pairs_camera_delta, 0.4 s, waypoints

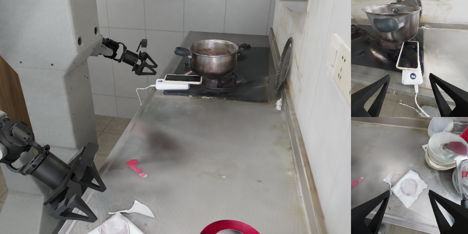R -170 181 686, 70 63 34, -2 49 -87, 89. L -95 -215 1440, 90 39 20, -2 50 -87, 89. Camera 619, 0 -87 -49

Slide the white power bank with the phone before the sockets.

R: position x=+0 y=+0 z=+0 grip=+1 | L: position x=+15 y=+40 z=+15 rotation rx=-0.2 ry=+0.4 rz=-2.6 grip=-1
